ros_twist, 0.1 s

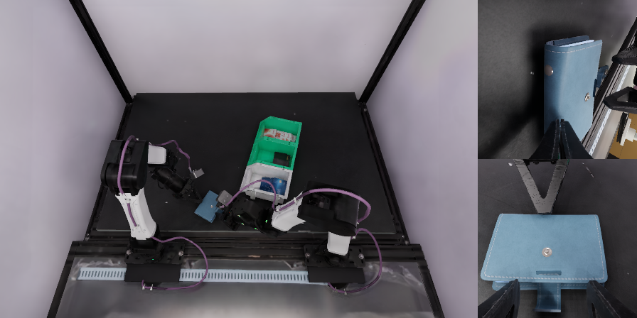R 156 82 40, 40 72 -56, 87 -48 0, 45. L 194 173 29, -35 -72 -60, -27 -53 80, 0. Camera -182 -3 965, 51 3 -86, 2 -100 -2

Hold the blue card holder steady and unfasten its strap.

right_twist: {linear: {x: -0.007, y: -0.016, z: 0.001}, angular: {x: 0.00, y: 0.00, z: 0.00}}
right_gripper: {position: 0.046}
left_twist: {linear: {x: 0.000, y: 0.000, z: 0.000}, angular: {x: 0.00, y: 0.00, z: 0.00}}
left_gripper: {position: 0.000}
